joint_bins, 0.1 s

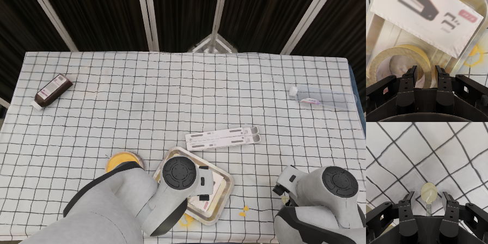R joints -13 3 -10 -167 -29 166 -92, 297 -365 24, -8 -10 -99, 80 -60 0, 45. L joints -45 7 7 -156 -3 162 6, 316 3 46, 0 0 -100, -100 -5 0, 31. Camera 241 0 858, 36 1 -93, 6 -100 1

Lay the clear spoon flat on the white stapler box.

128 128 128 128 128 128 128 137 128 126 128 128 129 126 127 91
